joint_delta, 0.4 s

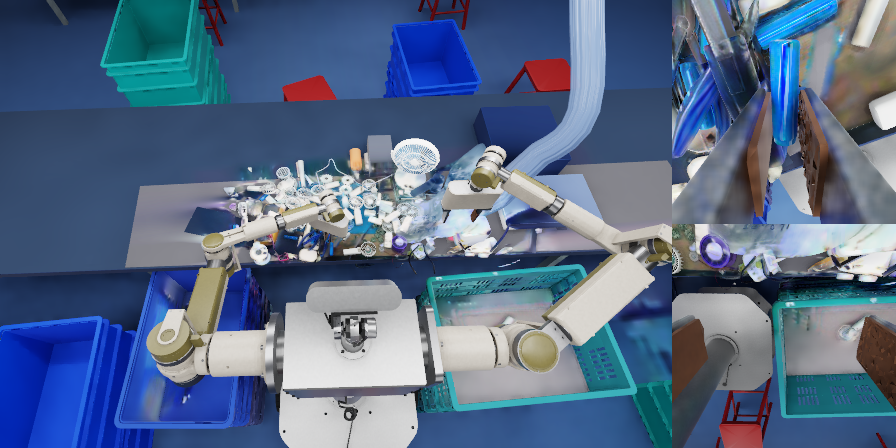R joints 17 36 -109 -74 -100 -124, 424 -363 334, -2 1 -100, 1 -100 -1, 84. L joints 18 89 -67 -73 83 -43, 502 57 55, 0 0 -100, -41 -91 0, 13. Camera -131 25 1338, 47 0 -88, -2 -100 -1

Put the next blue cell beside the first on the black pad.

L500425443498494732497
